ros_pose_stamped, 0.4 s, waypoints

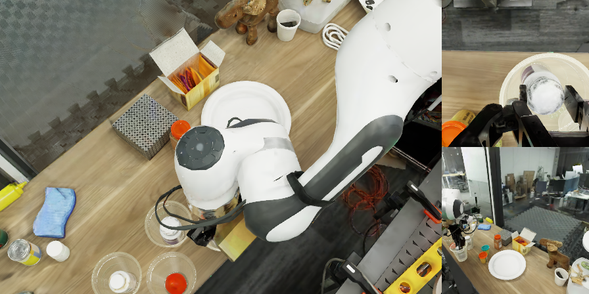R 443 257 94, -14 -1 -99, -1 100 -1, 39. Camera 289 415 989, 29 -29 -91, -71 -71 0
pose: {position: {x: 0.4430, y: 0.2567, z: 0.0945}, orientation: {x: 0.005, y: -0.998, z: 0.003, w: 0.068}}
gripper: {position: 0.0392}

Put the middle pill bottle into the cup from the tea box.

pose: {position: {x: 0.4442, y: 0.2600, z: 0.0866}, orientation: {x: 0.000, y: -0.997, z: 0.000, w: 0.071}}
gripper: {position: 0.0542}
